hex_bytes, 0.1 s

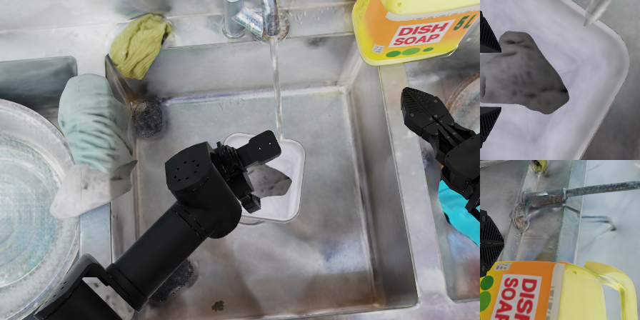R 267 834 345, -49 29 82, 86 0 51, 0. L 16 1167 282, 22 97 11, 40 1 -92, 60. Camera 1229, 0 96 28, 100 0 0

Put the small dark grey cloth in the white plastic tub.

800800800800800800FFF8057F67E980880380B6E8
